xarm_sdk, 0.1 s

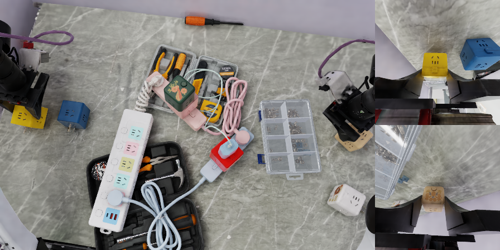R 443 -389 52, 5 4 -100, 78 -62 2, 58. L 362 457 64, -10 -1 -100, -6 -100 2, 60. Camera 157 -3 787, 30 5 -95, 15 -99 0
right.set_servo_cartesian([442.6, -389.2, 51.8, 179.1, -3.8, 51.4])
right.set_gripper_position(554)
left.set_servo_cartesian([362.1, 457.2, 64.5, 178.9, 5.5, -3.5])
left.set_gripper_position(575)

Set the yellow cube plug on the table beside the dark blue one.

right.set_servo_cartesian([424.2, -397.7, 42.6, 182.1, -0.2, 51.4])
right.set_gripper_position(424)
left.set_servo_cartesian([343.1, 467.2, 52.2, 181.1, 11.1, -1.6])
left.set_gripper_position(422)
